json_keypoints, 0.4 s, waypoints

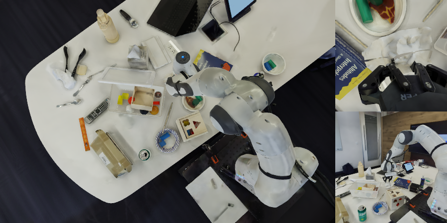R 629 -59 79, 0 0 -100, 35 94 0, 41. Camera 354 265 1296, 14 -12 -98, -64 -77 0
{"arm": {"points": [629.3, -59.4, 198.8, 618.4, -87.9, 78.7, 639.8, -30.7, 78.8]}}

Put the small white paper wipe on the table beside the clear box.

{"arm": {"points": [561.2, -24.9, 211.4, 561.9, -30.6, 91.1, 557.7, -9.4, 92.0]}}
